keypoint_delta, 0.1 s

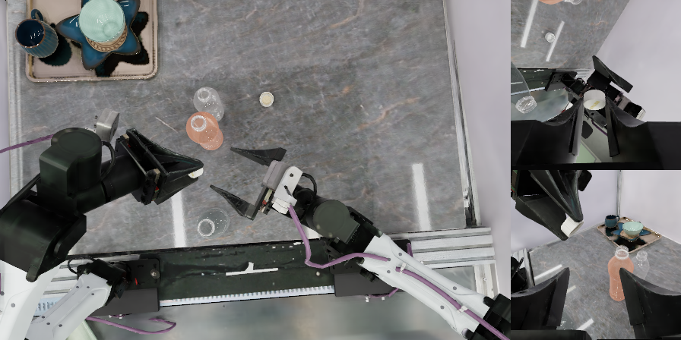R -52 663 43, -89 -9 45, 45 8 89, 73. L -112 612 41, 65 65 39, 39 -73 57, 28. Camera 931, -1 100 6, 100 1 0

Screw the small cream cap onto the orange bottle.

R483531499505528545542525532 L512505512442568473462518498
